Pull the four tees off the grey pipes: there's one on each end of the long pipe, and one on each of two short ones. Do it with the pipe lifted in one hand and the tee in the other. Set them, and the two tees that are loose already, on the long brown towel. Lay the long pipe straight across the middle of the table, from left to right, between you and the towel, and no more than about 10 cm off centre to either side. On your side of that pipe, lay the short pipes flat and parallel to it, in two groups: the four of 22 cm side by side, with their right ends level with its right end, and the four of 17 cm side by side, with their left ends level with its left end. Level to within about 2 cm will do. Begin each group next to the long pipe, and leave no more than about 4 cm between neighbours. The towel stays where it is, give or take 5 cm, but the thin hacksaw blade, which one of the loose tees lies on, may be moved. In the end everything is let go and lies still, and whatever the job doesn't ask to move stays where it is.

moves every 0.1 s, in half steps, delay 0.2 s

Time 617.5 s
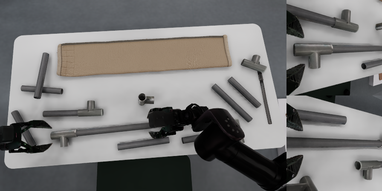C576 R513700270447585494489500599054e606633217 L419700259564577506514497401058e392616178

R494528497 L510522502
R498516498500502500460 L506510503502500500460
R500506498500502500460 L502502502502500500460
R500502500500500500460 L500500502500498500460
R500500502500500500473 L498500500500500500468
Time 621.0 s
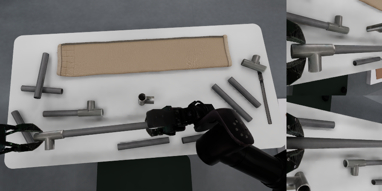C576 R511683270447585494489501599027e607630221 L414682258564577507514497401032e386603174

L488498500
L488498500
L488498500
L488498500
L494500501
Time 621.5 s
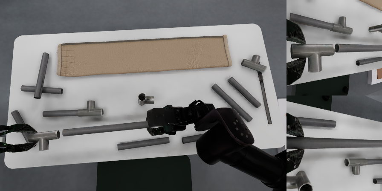C576 R512683270447585494490501599027e607630221 L409682258563577507514497401032e386603175

hold
L504500501
L504498501
L504498501
hold
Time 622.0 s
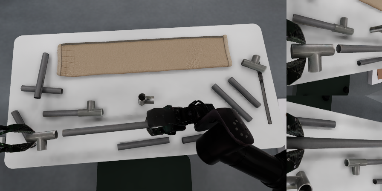C576 R512683270447585494490501599027e607630221 L408682258564577507514497401032e386604176

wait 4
L506502521500492500490
L513506541500484500490
L520506559500478500490
L520506565500476500490
L524504569502476498490
L523504571502474498490
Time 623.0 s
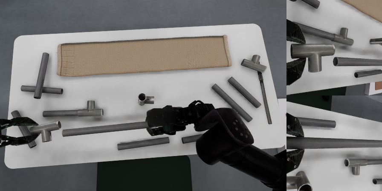C576 R512683270447585494490501599027e607630221 L411684266562577515526497404032e387606177

L523506571502474500490
L523504571502476500490
L523504571502476500490
L523504571502474500490
L523502571502474500490
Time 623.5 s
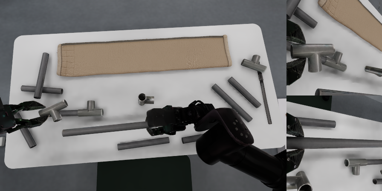C576 R512683270447585494490501599027e607630221 L416686284557577529548498412032e390612183

L523502571502476500490
R501492514 L523502573502476498490
R501484529 L523504573502474498490
R499476540502502500490 L521504571500474500490
R497472546 L523504571500474500490
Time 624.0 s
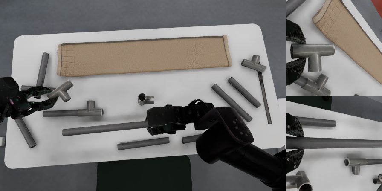C576 R512683271448585494490501599027e606629222 L421687301549576543568498426032e397621191

R499470549 L523502573502474500490
R501470551500502502490 L523504571502474500490
R500468553 L523502571502476500490
R500470553 L523502571502476500490
R501468551502502500490 L521504573502474500490
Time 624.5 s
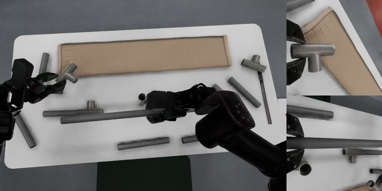C576 R511677282447585494491501600027e603626228 L426690319537576553583499445032e407628203

R501470547 L522506569500474498490
R500480531 L515502541500484498490
R500484524502502502490 L510506534500488500490
R500484522 L503514537500484502490
R500482524 L511514537500486500490
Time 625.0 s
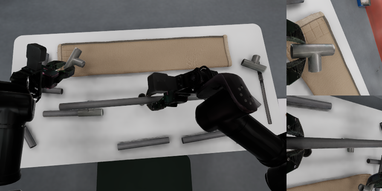C576 R511672292447584495492500600027e600622233 L430692334525576560593499463032e419631215

R500484522 L508518524500490500490
R501486518 L499520514500494500490
R501488516 L501520508
R500490512 L497516507
R499492508 L497510506
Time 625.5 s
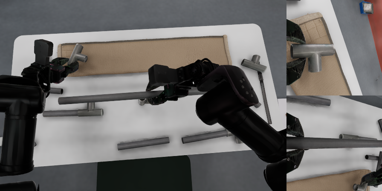C576 R511669296446584496492500600027e598621235 L432696339521576562595498469032e425632220

R499492508 L498510502
R500492510 L498512502
R500490510 L500516500
R501492508 L500514500
R499494506 L498510498500498502521
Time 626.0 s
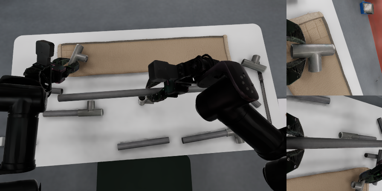C576 R511668298446584496492500600027e597620236 L432699340521576562595498470032e426632220

R500496502 L499508496500498502521
R500496500 L499506496498498502519
R500496500 L496504497498500500509
R500496500
L496502499
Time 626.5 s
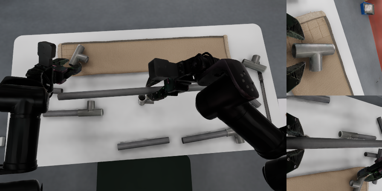C576 R511668299446584496492500600027e597619237 L432700340521576562595498470051e427632220

hold
hold
hold
hold
hold
hold
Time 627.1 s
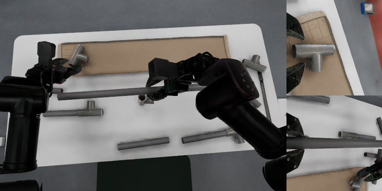C576 R511667299446584496492500600027e597619237 L432701340520576562595499470051e426632220

L500476498
L499454496
L500432498502504500500
L499428496500508500500
L498424498500516500500
L498424498500522502500
L496426497499522504500
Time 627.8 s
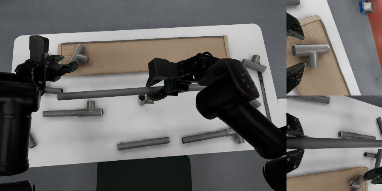C576 R511667299446584496492500600027e597619237 L432686338524576560593498464051e421628221

L498424498500522502500
L499424496498524502500
L497424495497524504500
L501426494499522504500
L508428491500522502500
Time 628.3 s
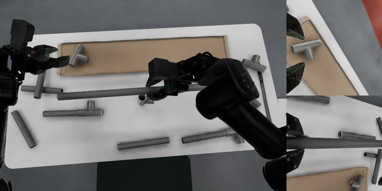C576 R511667299446584496492500600027e597619237 L432668336535578551584498445051e413617223

L526440480500522502500
L538450470499522504500
L552472461497524504500
L558488460498524502500
L561498456498524502500
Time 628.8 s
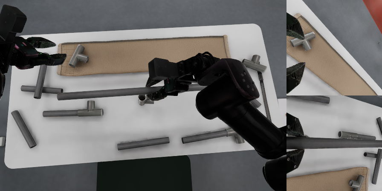C576 R511667299446584496492500600027e597619237 L437655331542579544573499432051e408610224

L561500454498524502500
L561500454497524504500
L561500454497526504500
L561500454500526502500
L561498458500524502500
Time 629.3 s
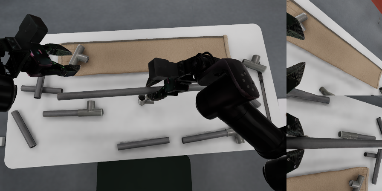C576 R511667299446584496492500600027e597619237 L452653320549581532557498418051e406609222

L561500454498524502500
L563500455497524504500
L563496457499524504500
L563496457500524502500
L565498455500524502500
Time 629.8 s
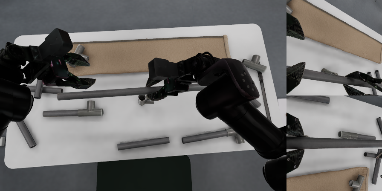C576 R511667299446584496492500600027e597619237 L468653308552583519537498407051e406609222

L565500457500524502500
L566510461500526502500
L565520465500526502500
L558532474498518502500
L547536486500510502500
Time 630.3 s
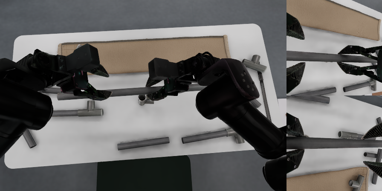C576 R511667299446584496492500600027e597619237 L481654300553584509519499402051e408610224

L534530492
L526528493
L519526497
L517524497
L515520497
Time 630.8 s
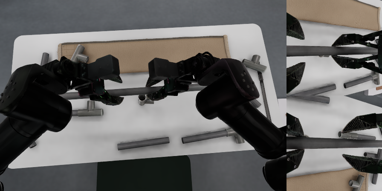C576 R511667299446584496492500600027e597619237 L490661297553585506513499401051e413613226

L513514498
L511512498
L511512498
L513516498
L513516498
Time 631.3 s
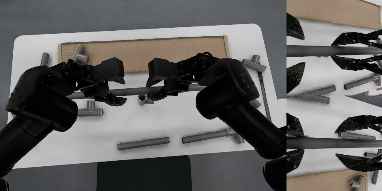C576 R511667299446584496492500600027e597619237 L492665297553585506513499401051e414615226

L511510498
L507504497498502500460
L504502499498502500460
L504500499500502498460
L504500499500502498474
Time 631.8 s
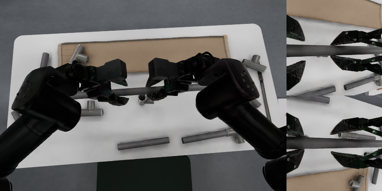C576 R511667299446584496492500600027e597619237 L494667297553585505512498401036e415616227

L504500499500500500474
L504500499500500500474
hold
hold
hold
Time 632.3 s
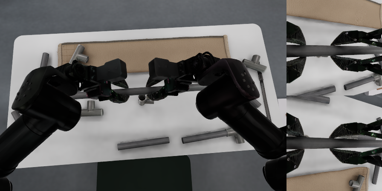C576 R511667299446584496492500600027e597619237 L494667297553585505512498401027e415616227

hold
R500500500500502500520
R500500500500502500520
R498500500500500500518
R502504498498500500508 L496498501
R502504498 L496498501
L498498502
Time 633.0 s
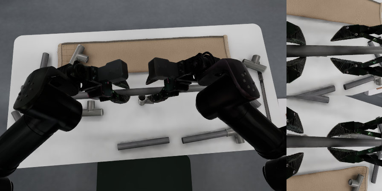C576 R511667299446584496493500600045e597619237 L495667297553585505512498401027e416616227

hold
hold
R514482501500500500515
R526464503500500500515
R537446509502500502511
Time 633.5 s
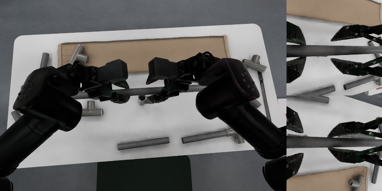C576 R511667299446584496493500600047e597618237 L494667297553585505512498401027e415616227

R543442508501500504505
R557456511503502507500 L478498500
R563468512502502511500 L457498500
R570486509500502510500 L439502501
R572498509500500510500 L433504498
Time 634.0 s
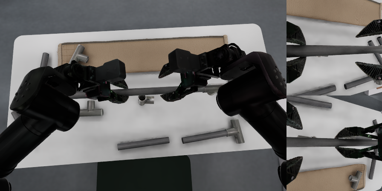C576 R524656300442581496493500600060e606615234 L490666297553585505512499401027e413615225

R573506510499502508500 L429504497
R575508512499502508500 L431504499498500500490
R573506510498502510500 L437504499
R575508510498502510500 L441504499
R573508510499502508500 L451502499
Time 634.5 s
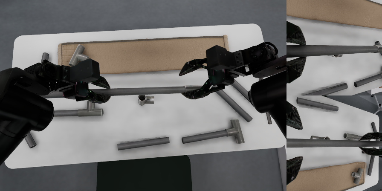C576 R540656302436577495492500600060e615615228 L476666297553584504511498401027e406613219

R565508510499502508500 L462502499
R545504508499502506500 L476504498
R537504507499502504500 L488504498
R534502504501500504500 L498504498
R534504504499502504500 L498504498
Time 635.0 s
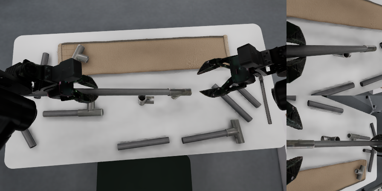C576 R555657304431572495493501600060e620614224 L466666297553584504511498401026e402611216

R526502503e513488496 L498504498
R514500503e511486498 L498504498
R513502505502500500500 L498504498
R513502505
R518502503500502502500
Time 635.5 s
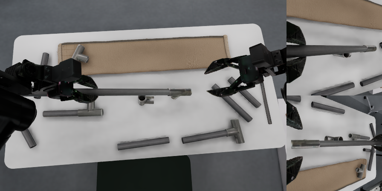C576 R561658305430571495493500600060e621613223 L466666297554584504511498401026e402611216

R516500503
R516500503499500504500
R512500502
R506498503e506490499
Re508490499
